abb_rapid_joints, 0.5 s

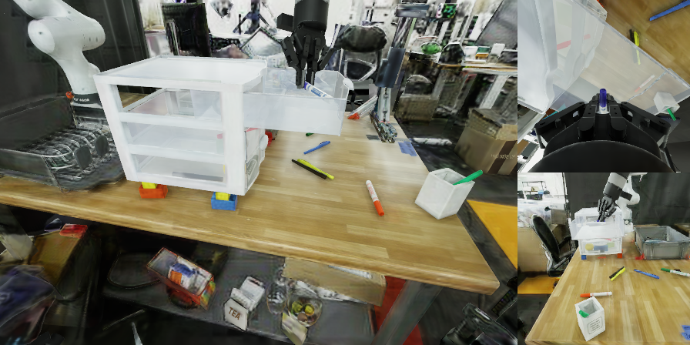R joints -180 -56 61 -72 -76 0, 624 197 286, -39 23 -89, -9 -97 -22, 14. Camera 126 536 423, 76 -35 -55, -41 -91 1
MoveAbsJ [-179.6,-55.9,61.0,-71.7,-76.5,0.0], vmax, fine, tool0;
g_MoveTo 14.1;

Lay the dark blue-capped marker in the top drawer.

MoveAbsJ [-179.3,-54.9,65.1,-76.5,-76.9,0.4], vmax, fine, tool0;
g_MoveTo 33.9;
